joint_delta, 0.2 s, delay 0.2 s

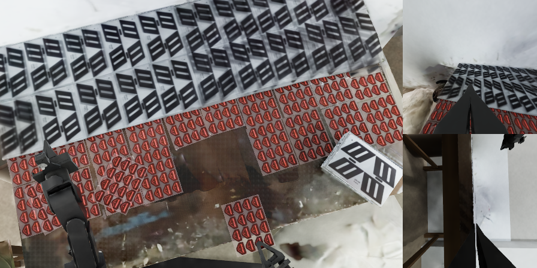R joints 3 46 67 -86 68 -44 15, 238 -140 3, 72 69 -3, 3 1 100, 1. L joints 8 -16 21 113 6 11 -46, 436 463 259, 85 49 -18, 50 -87 0, 0. Camera 178 34 1373, 28 2 -96, 8 -100 0

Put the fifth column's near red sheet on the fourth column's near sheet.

R488561488368477588518499
